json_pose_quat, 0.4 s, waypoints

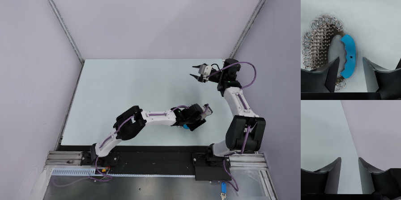R 409 -204 289, 46 87 -16, 71 -26 65, 37. L 211 -238 52, 29 -64 -71, -92 -40 -1, 49. Camera -184 8 967, 52 2 -86, 1 -100 -1
{"right": {"position": [0.409, -0.204, 0.289], "rotation": [0.118, -0.472, -0.596, -0.639], "gripper": 0.037}, "left": {"position": [0.211, -0.238, 0.052], "rotation": [0.205, 0.773, -0.508, 0.320], "gripper": 0.049}}

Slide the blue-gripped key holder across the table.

{"right": {"gripper": 0.036}, "left": {"position": [0.210, -0.234, 0.039], "rotation": [0.204, 0.774, -0.515, 0.307], "gripper": 0.050}}
